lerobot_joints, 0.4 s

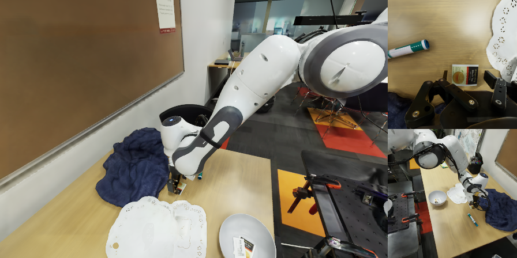R joints -9 71 6 -76 -10 145 6, 684 -46 22, -3 0 -100, 9 100 0, 81. Camera 473 353 633, 27 -78 -56, -95 -32 -2
{"j1.pos": -8.7, "j2.pos": 70.7, "j3.pos": 5.6, "j4.pos": -76.2, "j5.pos": -9.6, "j6.pos": 145.3, "j7.pos": 5.6, "grip.pos": 93}

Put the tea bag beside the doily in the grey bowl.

{"j1.pos": -8.2, "j2.pos": 74.5, "j3.pos": 5.2, "j4.pos": -71.8, "j5.pos": -9.6, "j6.pos": 145.8, "j7.pos": 6.0, "grip.pos": 93}
